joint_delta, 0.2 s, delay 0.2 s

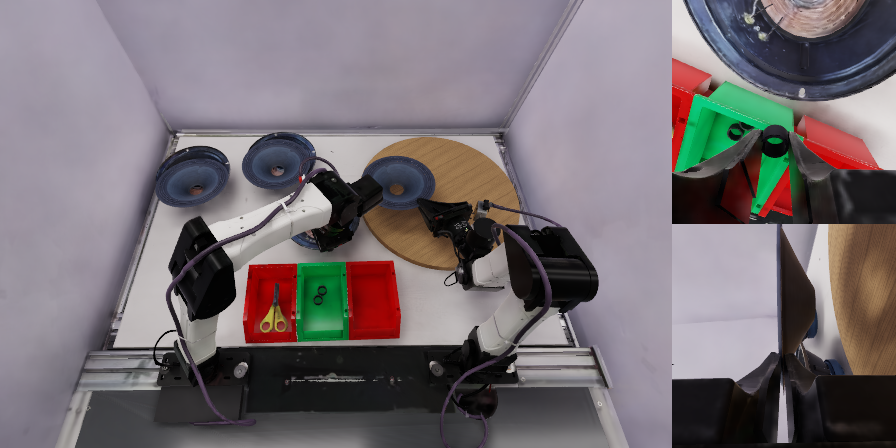R joints -3 101 19 76 -23 86, 382 -223 130, 93 35 -10, -9 -5 -99, 2. L joints -52 113 101 -74 -23 -77, 262 21 138, 35 19 -92, 44 -90 -3, 19. Camera -112 10 856, 51 -1 -86, -1 -100 0

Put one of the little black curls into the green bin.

R500500500500500500498 L412392344535522485486
